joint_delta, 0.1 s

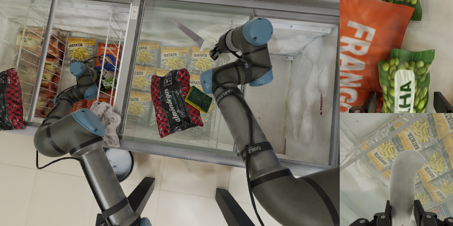R joints -65 -147 -58 -46 100 148, 837 -7 489, 18 27 -95, -85 53 -1, 32. L joints -55 -179 -53 -43 87 -75, 699 620 81, -2 -6 -100, 94 35 -4, 76. Camera 462 83 1343, 9 7 -99, 14 -99 -6

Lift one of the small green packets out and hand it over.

R500497500503500500468 L499492508500500500499
